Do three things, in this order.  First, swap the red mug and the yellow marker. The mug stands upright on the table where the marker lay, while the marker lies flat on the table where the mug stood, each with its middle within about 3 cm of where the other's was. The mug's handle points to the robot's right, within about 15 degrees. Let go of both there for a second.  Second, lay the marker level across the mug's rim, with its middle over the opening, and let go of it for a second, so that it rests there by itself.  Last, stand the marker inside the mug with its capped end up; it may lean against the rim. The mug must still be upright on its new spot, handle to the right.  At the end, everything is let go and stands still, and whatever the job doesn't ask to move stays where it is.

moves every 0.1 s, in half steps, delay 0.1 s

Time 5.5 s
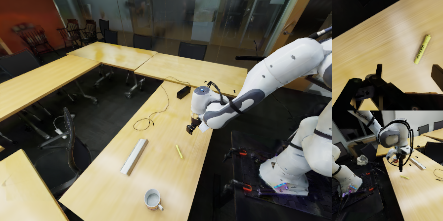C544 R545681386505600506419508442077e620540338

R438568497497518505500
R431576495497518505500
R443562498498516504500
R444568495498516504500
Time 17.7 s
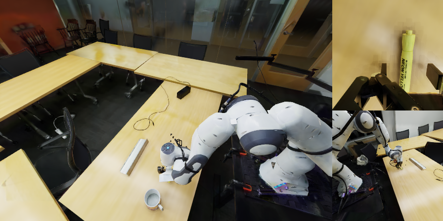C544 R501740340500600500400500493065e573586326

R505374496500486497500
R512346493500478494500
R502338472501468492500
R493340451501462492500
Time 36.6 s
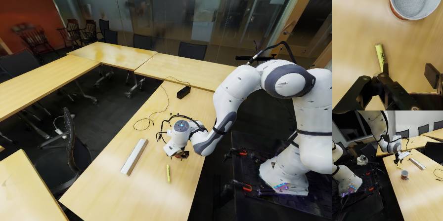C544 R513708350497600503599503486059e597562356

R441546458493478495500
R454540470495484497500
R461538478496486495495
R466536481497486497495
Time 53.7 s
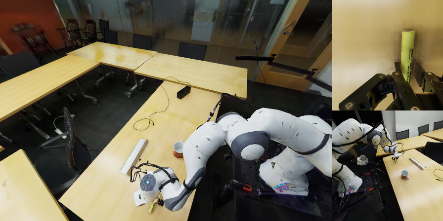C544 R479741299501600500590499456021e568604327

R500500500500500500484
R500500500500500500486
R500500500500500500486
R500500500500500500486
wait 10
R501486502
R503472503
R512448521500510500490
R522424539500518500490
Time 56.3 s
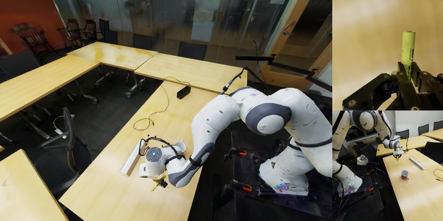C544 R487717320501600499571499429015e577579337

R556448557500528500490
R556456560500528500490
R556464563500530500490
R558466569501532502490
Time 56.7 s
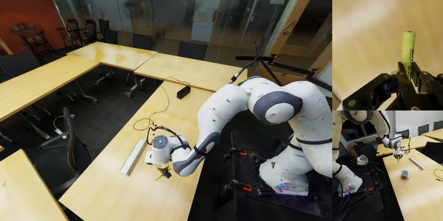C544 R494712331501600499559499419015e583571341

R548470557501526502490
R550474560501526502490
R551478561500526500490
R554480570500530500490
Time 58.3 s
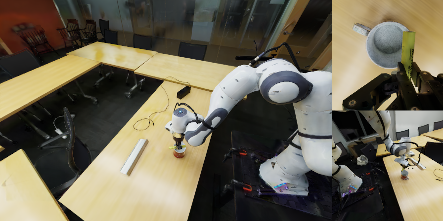C544 R518710374500600500510500401015e596561353

R527504532500522500490
R520514520500516500490
R512520508500514500490
R506526498498508501490
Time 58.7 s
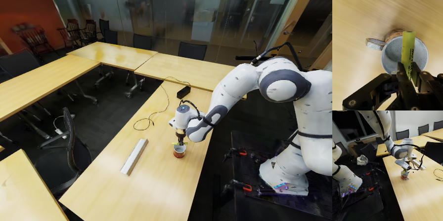C544 R523711381501600500499500400015e597561355

R499528493
R497528490
R495522491
R494520492
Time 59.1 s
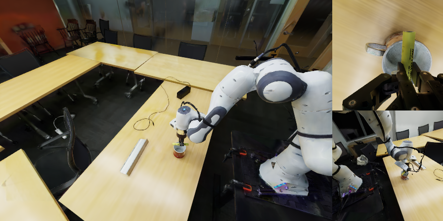C544 R524714381500600499497499400015e596563356

R492520494
R491518495
R489518493
R488514495
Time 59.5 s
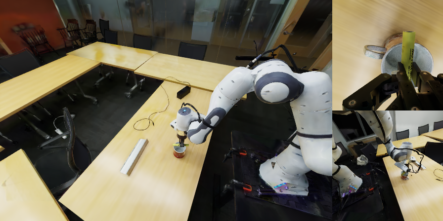C544 R525716381500600499497499400015e595564356

R488512495
R486508496
R486506496
R486504496
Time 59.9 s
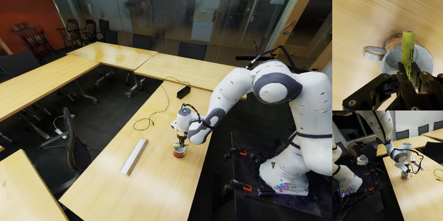C544 R525717381500600499497499400015e594565357

R486504496
R488504495
R492504494
R496502495
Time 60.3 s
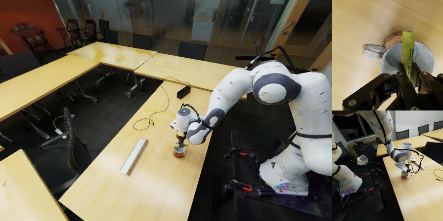C544 R523718381500600499496499400015e594565356

hold
hold
hold
hold
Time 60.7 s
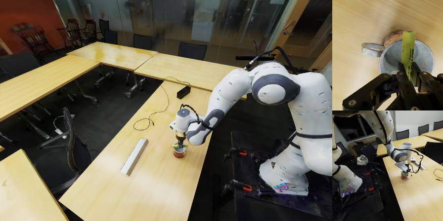C544 R523718381500600499497499400015e594566356

R503498500500500500538
R503498500500500500538
R503498500500500500536
R503498500500500500527
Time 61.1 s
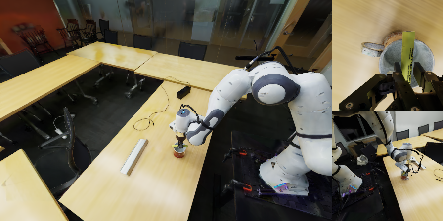C544 R523718380500600499497499400030e594566356

R503498500500500500518
R503496500500500500509
R503486500
R503474500
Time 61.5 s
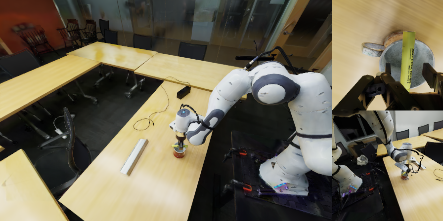C544 R523718381500600499497499400053e594566357

R503468500500500487500
R506464498499500477500
R506462498499500464500
R500462497500500456500
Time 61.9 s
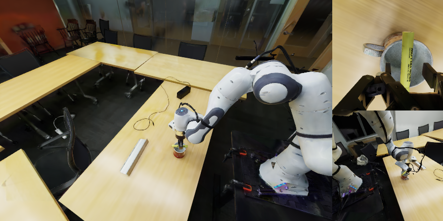C544 R523716381505600499496499400053e594565356

R492468496500500450500
R483476499500500448500
R474494503501500445500
R468512506501500445500
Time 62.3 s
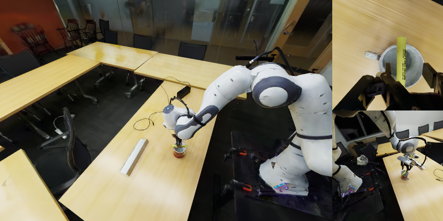C544 R524708380529596497496498400053e590568353

R468528509501498445500
R470538507499498443500
R473546505500498450500
R474548503499498459500
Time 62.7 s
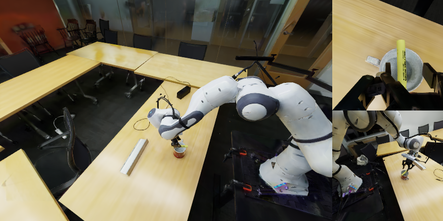C544 R522708380553585497495499400053e581583352

R477540501500498472500
R480534501500498484494
R482526500501496492494
R487514497499496496500
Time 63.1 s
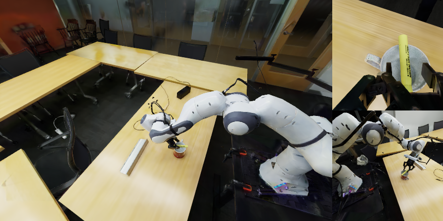C544 R520714381564577496494500400049e575600351

R491510495499496496500
R494508492499494496500
R495508491498494494500
R497510490498494494500
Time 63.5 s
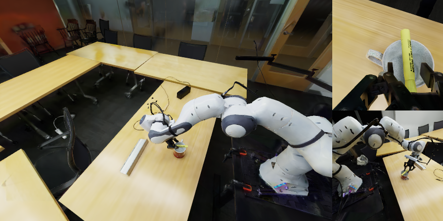C544 R519716382564577496494501400047e574604351

R499508490498494494500
R499508490499494496500
R499506490499494496500
R499502490497494497500
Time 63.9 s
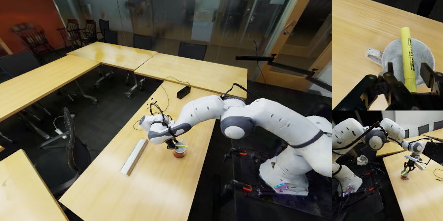C544 R519717382564576496494501400047e574606351

R498502491497494497496
R499502490497494497500
R499502490497494497500
R501502492497494497500
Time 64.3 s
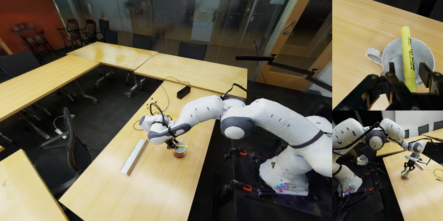C544 R519717382564576497494501400043e573607351

R501502492
R500502494
hold
hold
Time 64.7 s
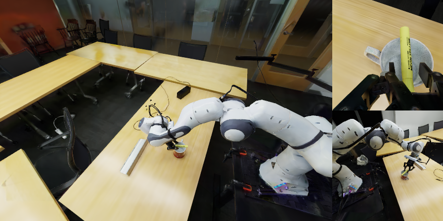C544 R519718381566575499497501400043e573607349

hold
hold
hold
hold
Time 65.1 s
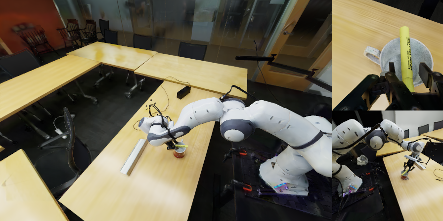C544 R519718381565576498497500400043e573608349

R500500500500502500460
R500498500500502500460
R500498500500502500461
R500500500500502500471
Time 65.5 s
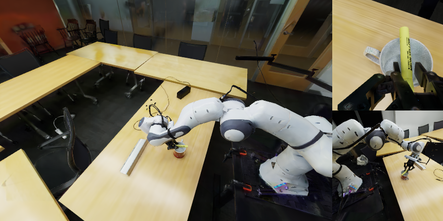C544 R519717381566575498497500400025e573608349

R499500498500500500481
R500500497500500500486
R500486497498500501486
R499474498500500503486
R497458497500500513490
R496442495501500523490
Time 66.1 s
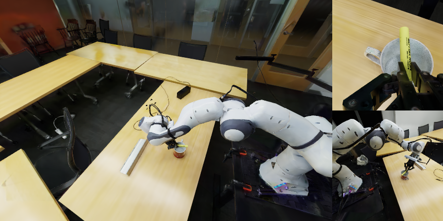C544 R518717381565576498496500400015e573606350

R498438494500500537490
R506434492500502547490
R518436487501502551490
R530438483501502554490
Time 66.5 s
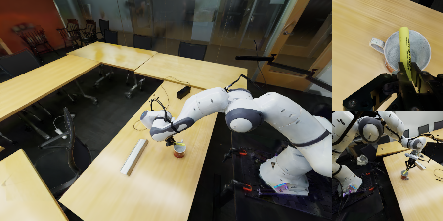C544 R513711383551586498497500400015e577592351

R542444475503500553490
R548450470503500553490
R542454470501500554490
R534456472502500556490
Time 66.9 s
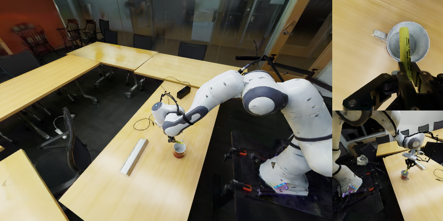C544 R512705384526597498496500400015e587572353

R528458477501498557490
R522462479502496556490
R520470480504496557490
R520474483504496557490
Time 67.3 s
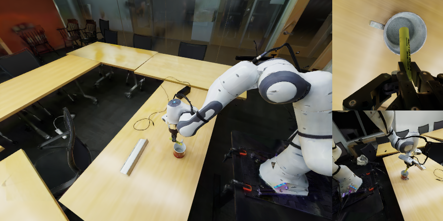C544 R512702383499600499494499400015e596561354

R524486482504496557490
R526496484504496557490
R531518487506496550490
R531538487506496545490
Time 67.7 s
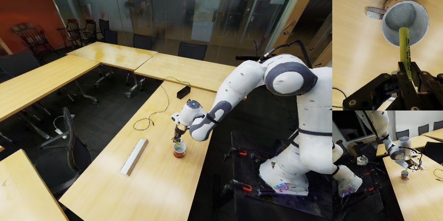C544 R513702382471596500495498400015e602559359

R525556487504496533490
R516564484504496523490
R504546486502494514490
R497536487503494510490
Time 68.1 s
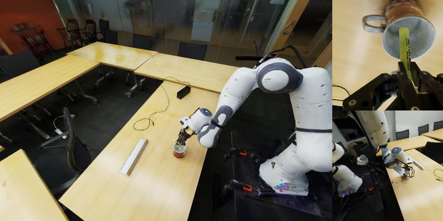C544 R518711381459591501494498400015e603565367

R495526494505494509490
R493520498505494509490
R496520501505494506490
R497518500505494506490
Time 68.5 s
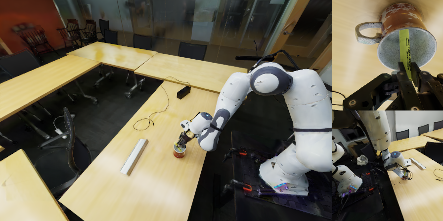C544 R518717380457590500494497400015e601570370

R497516500505494506490
R497514500505494506490
R497512500505494506490
R497508500505494506490
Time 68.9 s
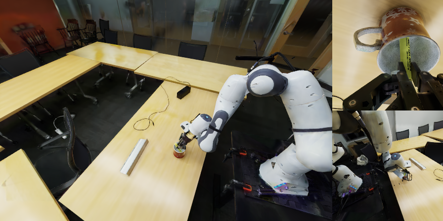C544 R519720380457590499494497400015e599573372

R497506500506494508490
R496502498506494508490
R496500498507494505490
R496496498507494505490
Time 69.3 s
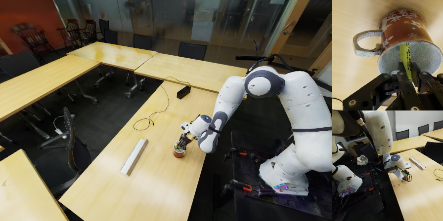C544 R519723380457590499494497400015e599575373

R494494500507494505490
R494492500507494505490
R496492498507494505490
R497494497504496505490
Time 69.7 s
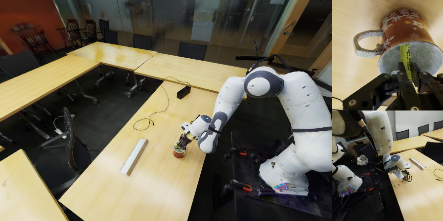C544 R519723381456590500495498400015e599576373

R499496496
R502498496
R506498498
R506498498
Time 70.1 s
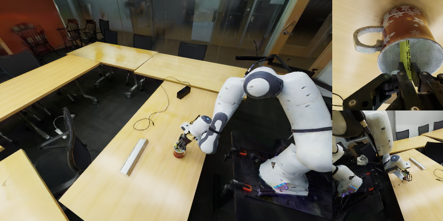C544 R518722380455589501497499400015e598576372

R504498499
hold
hold
hold
R500498500500500500515
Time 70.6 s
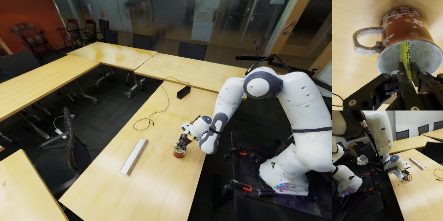C544 R518722380455589501497499400015e598576372

R500496500500500500515
R500496500500500500515
R500496500500500500507
R508486501
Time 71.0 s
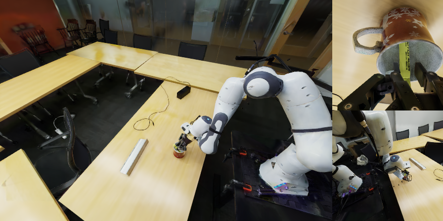C544 R518722380455589501497499400030e598576372

R516476500
R528454500
R538436499
R539410496499502490500
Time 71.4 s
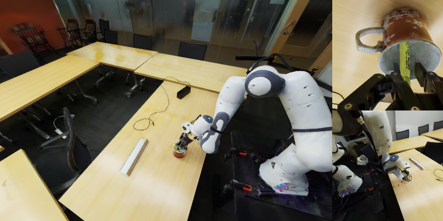C544 R520720381454589501497500400030e600573372

R536394493499502480500
R531388490497502471515
R525386489497502466515
R522400489497502469527
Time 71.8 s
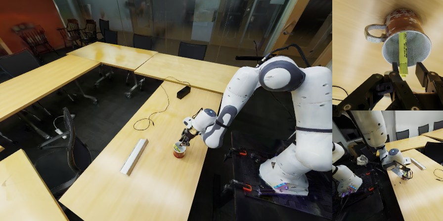C544 R523708381460592501498500400038e606562366

R519416489497504471518
R516440484496504477523
R514458486496504483516
R508474485497502487510
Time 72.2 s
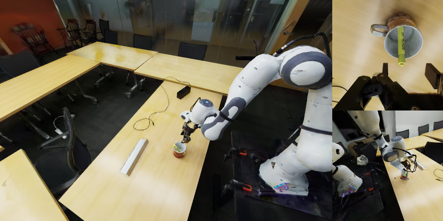C544 R525696382472596501498501400064e612551357

R505484488497502490500
R503490487496502493500
R501494489495504494500
R499494490496504495500
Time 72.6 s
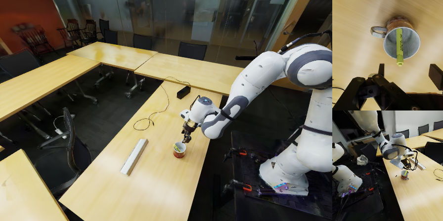C544 R526694381475597501498501400071e613549354

R498494491496504495500
R498494491496502495500
R496494493
R493494495
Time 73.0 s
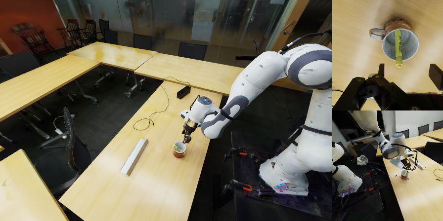C544 R527694381476597501497500400071e613548354

R495496497
R497498500
R498502501
hold
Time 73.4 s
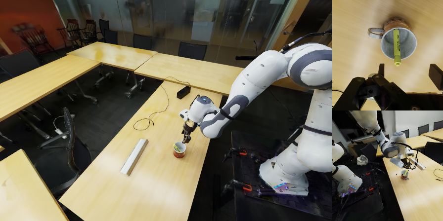C544 R526693380477597500496499400071e613548353

hold
hold
hold
hold
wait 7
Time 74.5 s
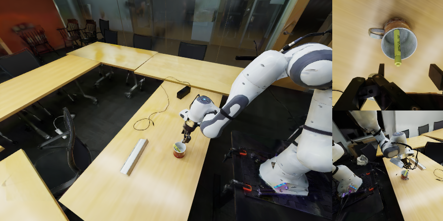C544 R526693380477597500497499400071e614548353

hold
hold
hold
hold
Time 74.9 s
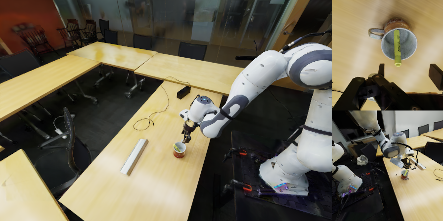C544 R526693380477597500497499400071e613548353

done
